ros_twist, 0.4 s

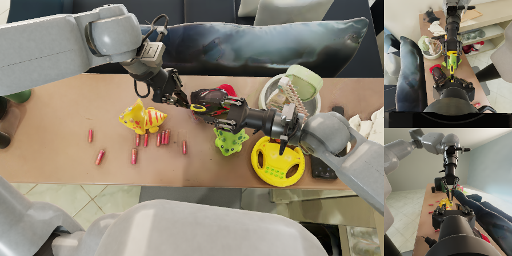R 367 -10 208, 19 93 -31, 98 -19 1, 41. L 375 31 202, -9 -49 -86, -98 19 0, 12. Camera 115 -18 892, 28 3 -96, 13 -99 0

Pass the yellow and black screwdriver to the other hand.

right_twist: {linear: {x: 0.003, y: 0.018, z: -0.005}, angular: {x: 0.00, y: 0.00, z: 0.00}}
right_gripper: {position: 0.041}
left_twist: {linear: {x: 0.000, y: 0.000, z: 0.000}, angular: {x: 0.00, y: 0.00, z: 0.00}}
left_gripper: {position: 0.000}
